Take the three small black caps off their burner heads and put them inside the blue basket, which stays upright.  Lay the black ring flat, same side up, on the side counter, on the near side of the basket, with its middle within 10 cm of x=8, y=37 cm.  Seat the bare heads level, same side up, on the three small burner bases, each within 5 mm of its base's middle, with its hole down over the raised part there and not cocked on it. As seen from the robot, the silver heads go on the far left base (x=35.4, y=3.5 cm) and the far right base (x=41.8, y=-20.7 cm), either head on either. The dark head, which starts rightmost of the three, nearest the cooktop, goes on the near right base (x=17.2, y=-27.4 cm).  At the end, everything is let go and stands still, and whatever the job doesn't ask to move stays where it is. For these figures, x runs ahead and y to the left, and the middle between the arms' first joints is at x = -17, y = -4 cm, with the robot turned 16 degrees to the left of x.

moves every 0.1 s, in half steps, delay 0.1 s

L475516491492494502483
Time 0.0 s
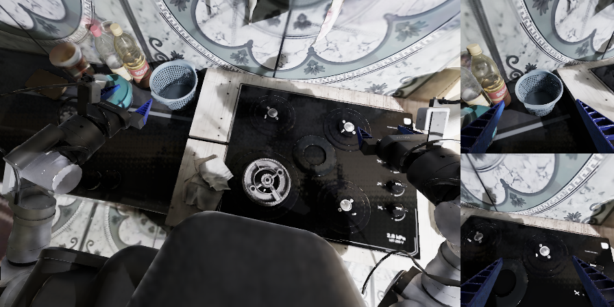C572 R592631311494557582600503505104e599634211 L434636340540531586590502457103e388638222

L452532480484490504483
L448534477483490506489
L448536477483490506500
L443538476483488506500
L441540476483488506500
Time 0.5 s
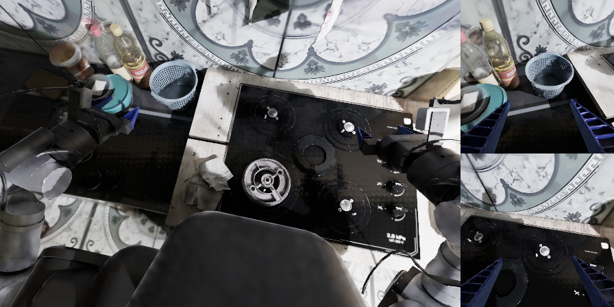C572 R592631311494557582600503505104e599634211 L423644335532544584593500464087e385635218

L441538476483488506500
L439540475481488506500
L441540476480488504500
L441540476482488504500
L441540476482488504500
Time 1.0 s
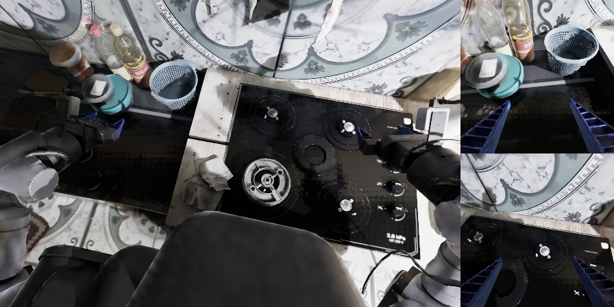C572 R592631311494557582600503505104e599634211 L409653329521558579597500474087e383631214

L441540474480488504500
L441538474480486504500
L439540475480486502500
L437540475480488502500
L439538475482488502500
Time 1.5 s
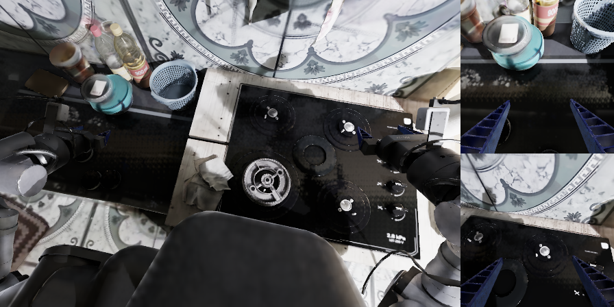C572 R592631311494557582600503505104e599634211 L394663323511571570599500485087e380627213

L441536474482488502500
L441536472480488502500
L439532473480486502500
L439534473482486500500
L441534472482486500500
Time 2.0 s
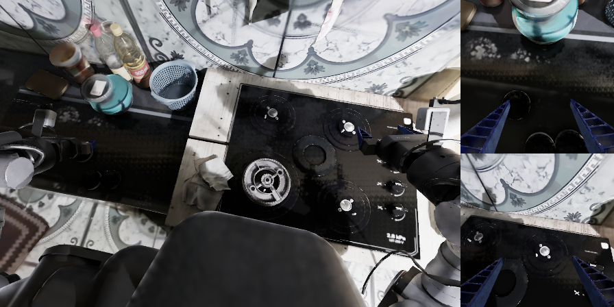C572 R592631311494557582600503505104e599634211 L379672317502582558600500496087e378623214

L445534473484488500500
L465522483490492500500
L482526494494496499500
L488532501496498499500
L490532500496498499500
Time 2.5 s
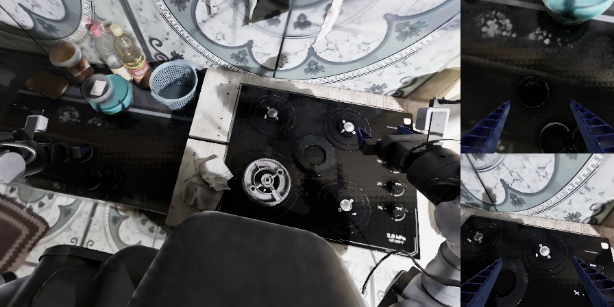C572 R592631311494557582600503505104e599634211 L370678313498587550600500503087e376621216

L492526502
L492520502498498500500
L494518499
L496514501
L496514501498498500500
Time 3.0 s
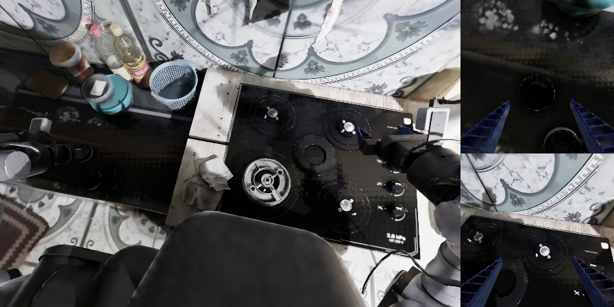C572 R592631311494557582600503505104e599634211 L367685313498588548600500505087e377623217

L494514501
L496514501
L498510500
L500504500
hold
